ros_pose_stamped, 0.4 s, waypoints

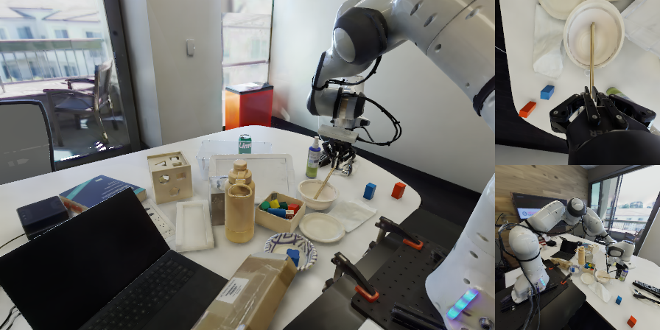R 519 -390 120, -1 0 -100, 98 22 0, 14. Camera 29 524 632, 65 -59 -47, -66 -75 3
pose: {position: {x: 0.5193, y: -0.3898, z: 0.1195}, orientation: {x: -0.626, y: -0.780, z: 0.000, w: 0.003}}
gripper: {position: 0.0138}

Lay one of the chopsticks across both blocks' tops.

pose: {position: {x: 0.5263, y: -0.3934, z: 0.1163}, orientation: {x: -0.626, y: -0.780, z: 0.002, w: 0.000}}
gripper: {position: 0.0140}
